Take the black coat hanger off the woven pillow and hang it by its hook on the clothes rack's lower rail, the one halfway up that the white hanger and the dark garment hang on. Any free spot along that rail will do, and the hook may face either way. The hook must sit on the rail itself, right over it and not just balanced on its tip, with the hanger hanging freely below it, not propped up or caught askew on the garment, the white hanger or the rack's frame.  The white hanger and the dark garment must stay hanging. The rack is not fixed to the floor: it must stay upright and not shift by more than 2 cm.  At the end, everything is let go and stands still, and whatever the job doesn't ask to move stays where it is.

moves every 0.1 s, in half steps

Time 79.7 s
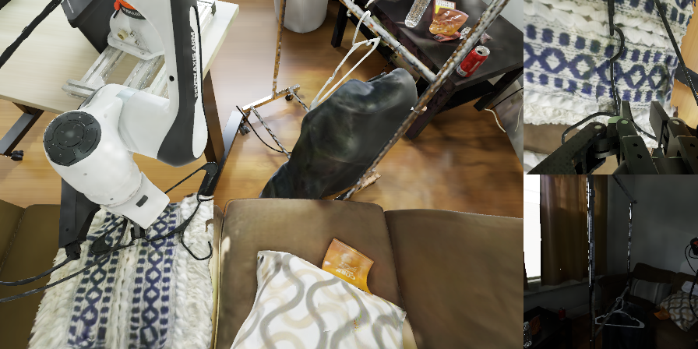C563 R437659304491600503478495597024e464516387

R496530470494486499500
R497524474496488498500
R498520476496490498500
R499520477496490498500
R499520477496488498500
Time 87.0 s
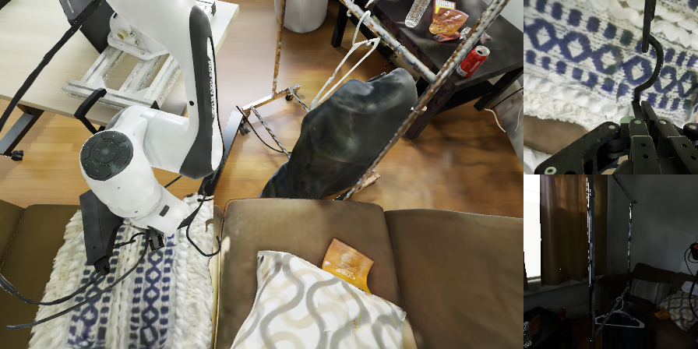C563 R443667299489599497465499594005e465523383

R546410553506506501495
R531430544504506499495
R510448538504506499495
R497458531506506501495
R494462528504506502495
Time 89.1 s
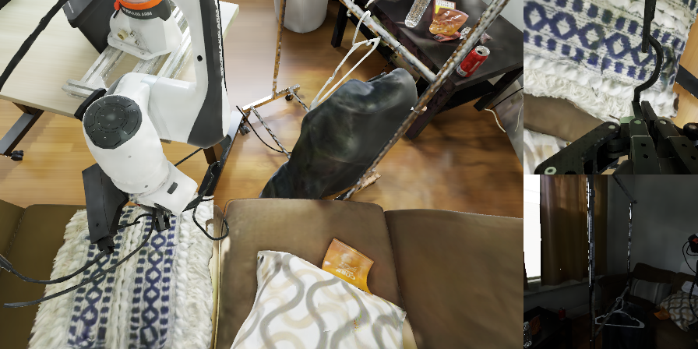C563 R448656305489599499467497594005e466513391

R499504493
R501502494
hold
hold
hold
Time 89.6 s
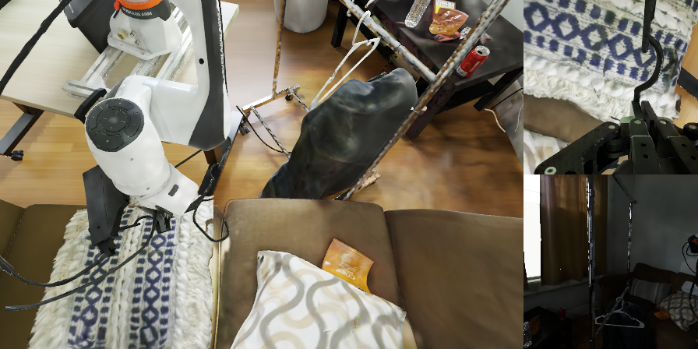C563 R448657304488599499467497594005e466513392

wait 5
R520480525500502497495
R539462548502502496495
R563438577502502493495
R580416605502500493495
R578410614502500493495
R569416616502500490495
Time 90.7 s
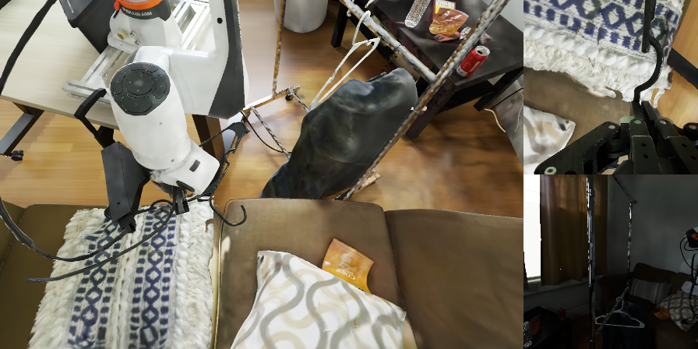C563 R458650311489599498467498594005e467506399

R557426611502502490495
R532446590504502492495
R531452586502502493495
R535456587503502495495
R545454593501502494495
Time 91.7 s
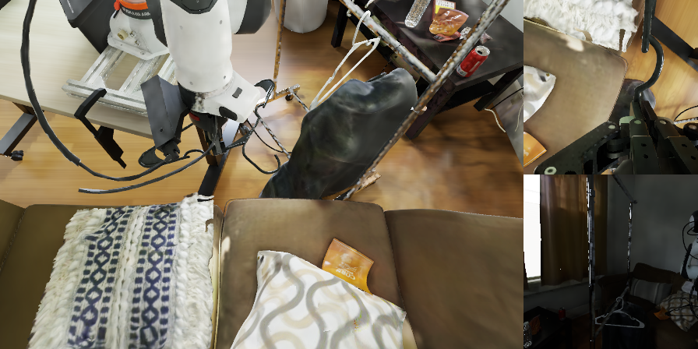C563 R478635337493600498467500595005e456490419

R543482581498502494495
R544484583496500495495
R552486589495500497495
R542488577496500495495
R546490579493502495495
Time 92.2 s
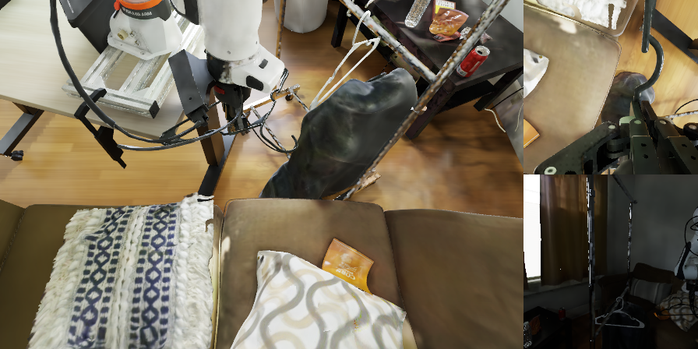C563 R488633349492600494467503594005e452487425

R548492577492502496495
R554494585489502496495
R544494575493502495495
R545496577492502494495
R545496577491502495495
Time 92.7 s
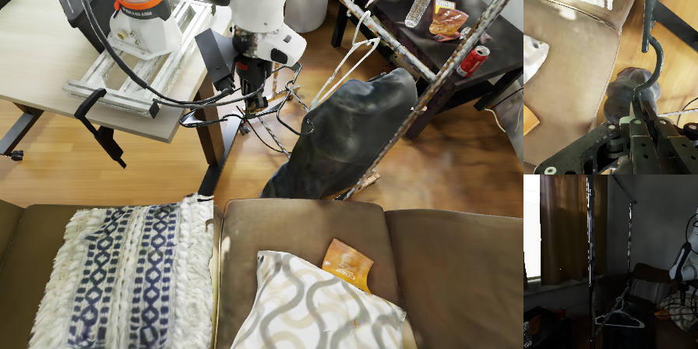C563 R498632359491599487468510594005e449485428

R551496585488500495495
R541496575492500494495
R540496581492500494495
R540496586491500492495
R544496595488500492495
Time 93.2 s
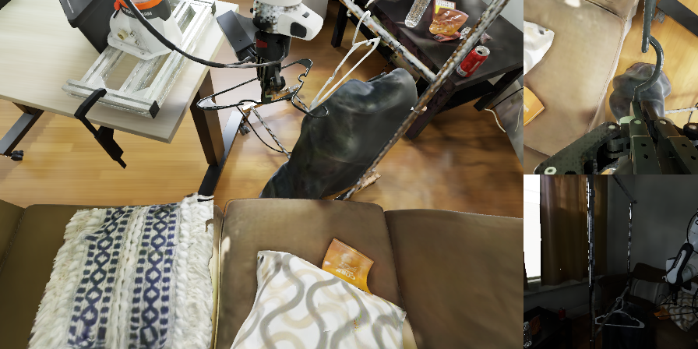C563 R507632370492597477468519593005e448484430

R534496583491500492495
R530496587490500490495
R528496588488500489495
R530494600486500489495
R521496586490500490495
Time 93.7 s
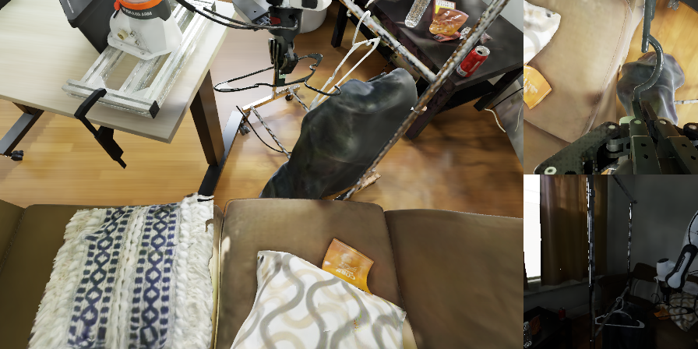C563 R516631383497594467469531590005e447484433

R518496589487498490495
R513496588481498490495
R513496598477500488495
R505496579482500491495
R503498580480500488495
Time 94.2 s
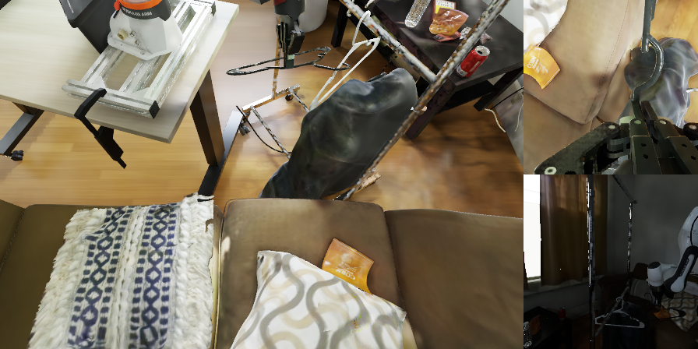C563 R522631398505589456471544585005e447483436

R502502581476498483495
R500504582475498482495
R501510590472496479495
R504514590470494476495
R500516570475494479495
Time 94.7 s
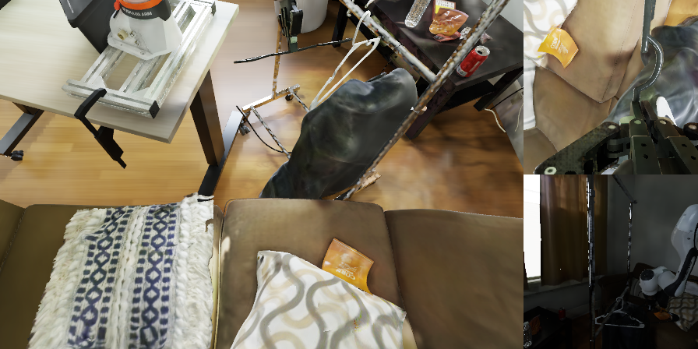C563 R526631414518579442477561576005e450484442

R503524570473494476495
R506528567472492472495
R513532572468490464495
R520538574468488461495
R527542571467488460495
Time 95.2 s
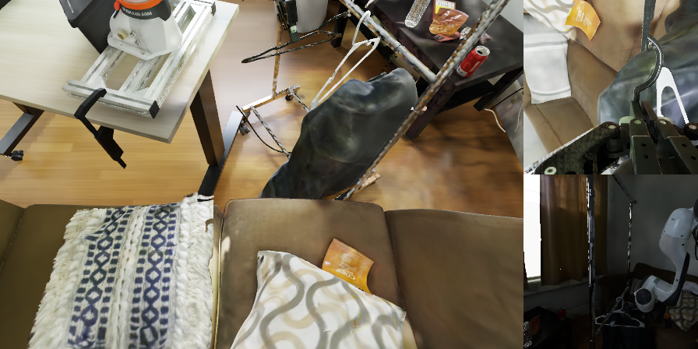C563 R529634427537562431489577563005e458488454

R533546563469486458495
R541550557469486458495
R546552553470486457495
R553550552469484456495
R559546550470484454495
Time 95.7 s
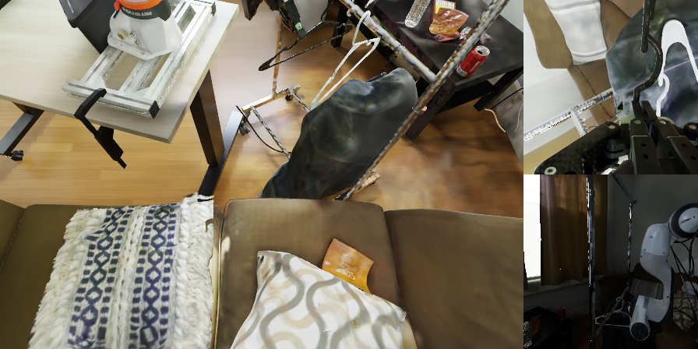C563 R537640439557535426509587548005e471501473

R566540552474486462495
R573536554478488467495
R559526540484492477495
R555528535487496487495
R547528532491498495495
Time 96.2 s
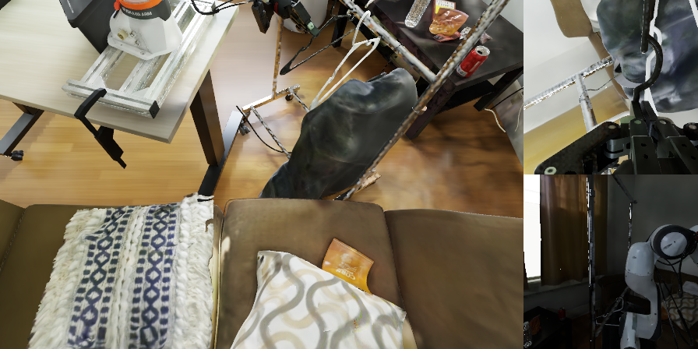C563 R549646449566518427522588542005e478517487

R541528531493500498495
R525532521493500501495
R509538511491502502495
R497538503491502505495
R490536498491504505495
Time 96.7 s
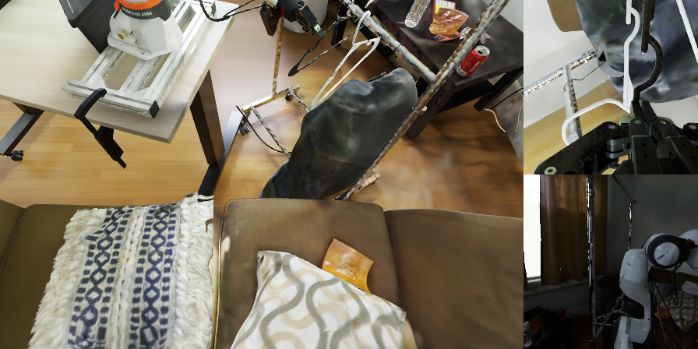C563 R554651453568517428523587543005e481523489

R488528495491504505495
R486524493493504504495
R487522490493504504495
R485520491491504502495
R484520490493504501495
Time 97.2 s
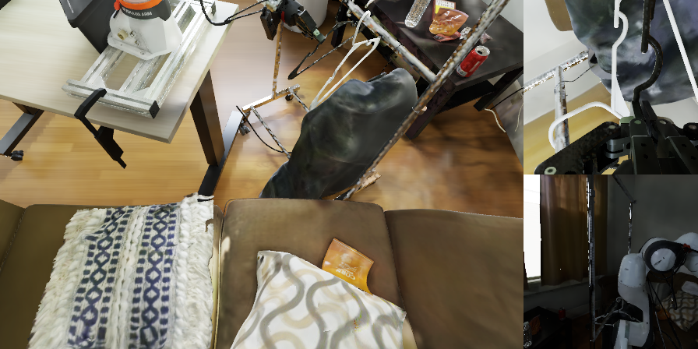C563 R555656454568517429522588542005e483527491

R484516490493506501495
R486510489494506502495
R486504489494506502495
R484504490494504502495
R484504490494504502495
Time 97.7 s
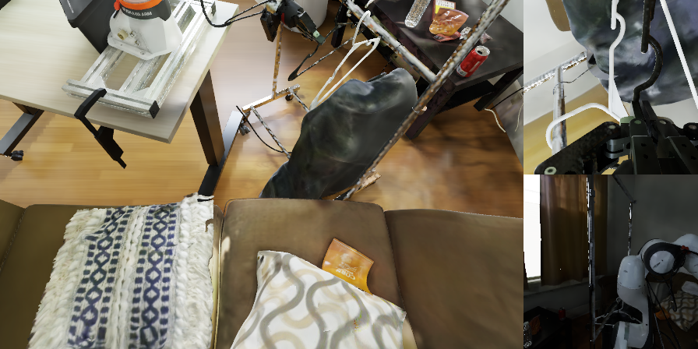C563 R554657454568517428523588542005e483529492

R484504490494504502495
R487504490494504502495
R491502495
R496500498
R494500499
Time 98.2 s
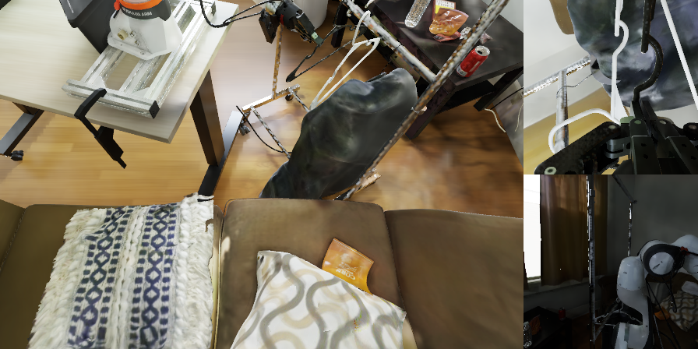C563 R553657453566515427523589539005e483530492

R496500501
hold
hold
hold
hold
hold
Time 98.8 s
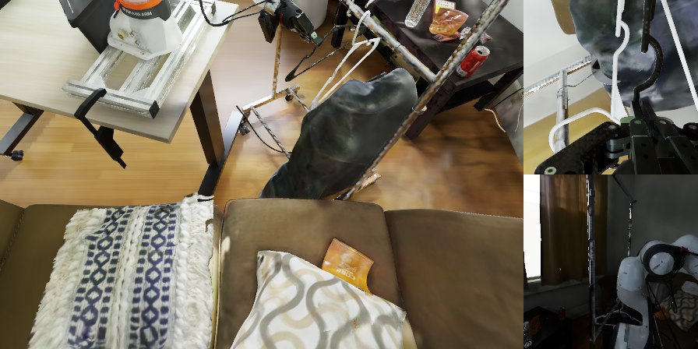C563 R553657453566515426523589539005e483530492

R499502498501500502540
R499502498501500502540
R500504500501500502540
R500502503501498502533
R488492517503498500523
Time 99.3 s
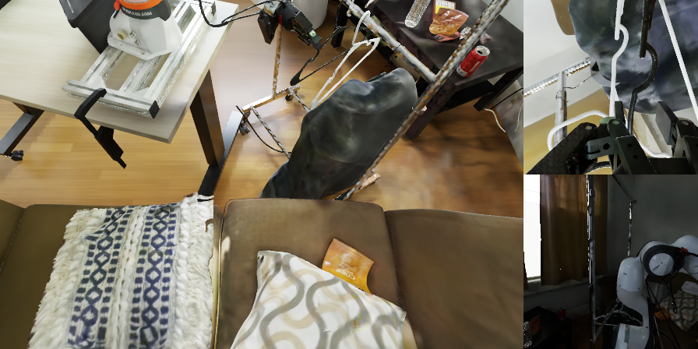C563 R552658453566515426522590538041e483530493

R476486530503500500514
R457468543
R445446550
R439412545
R435386538
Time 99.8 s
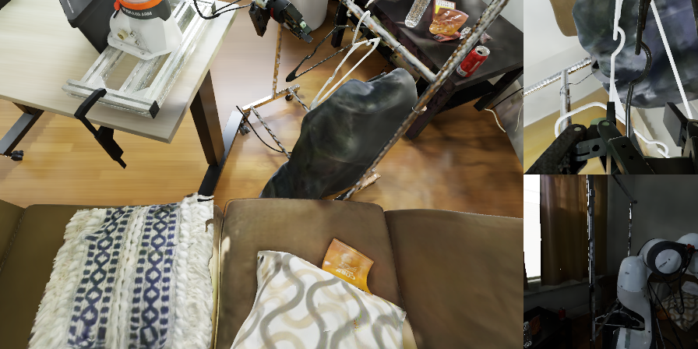C563 R544655461566516426522589539050e479527495

R454400522
R472422507
R489448496
R497464490
R499474493
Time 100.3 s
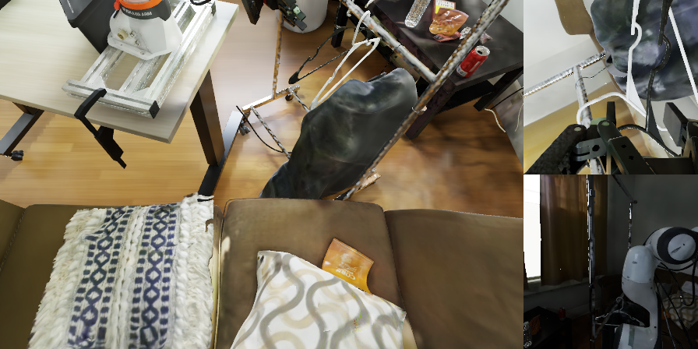C563 R539647463566516427522589539050e474518494

R502476493
R502478496
R503484497
R502490499
R501496502
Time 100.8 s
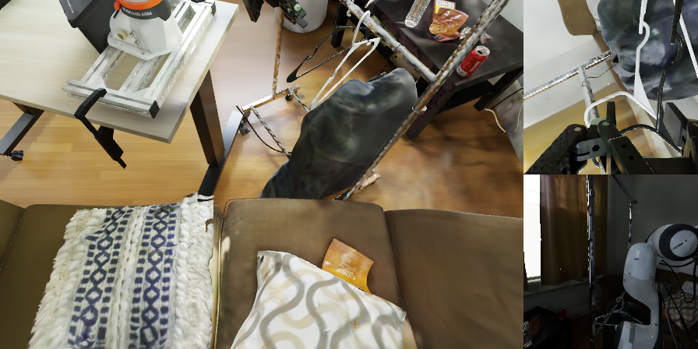C563 R539643462565516426523589539050e473516492

hold
R501504502
R503504503
R503504503
R504504502
R504504502
R503504500
R503504500
R503504500
R503504500
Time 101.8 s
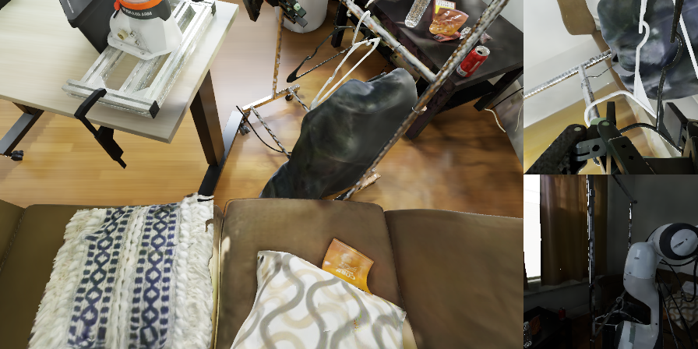C563 R539643463566516426522589540050e473516492

hold
hold
hold
hold
hold
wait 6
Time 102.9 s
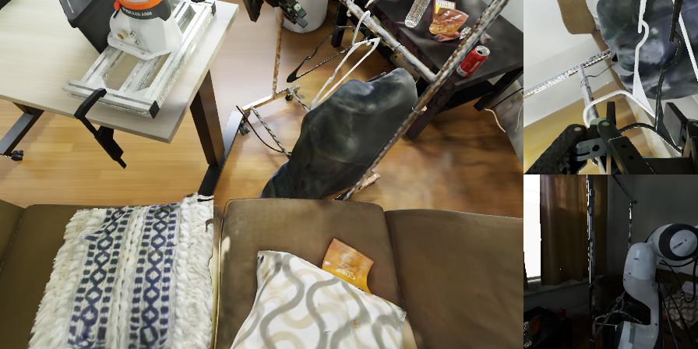C563 R539644463566516426522589539050e473516492

hold
hold
hold
hold
hold
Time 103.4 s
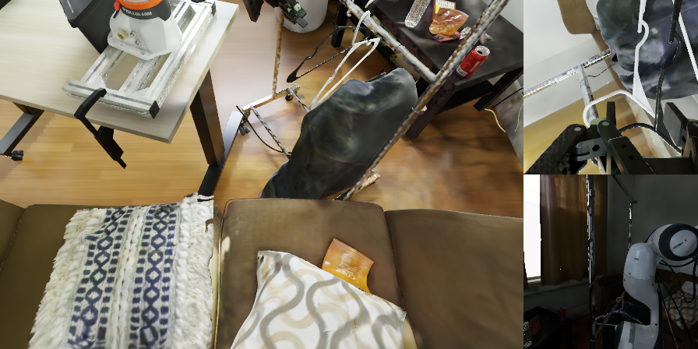C563 R539644463566516426522589539050e473516492

done
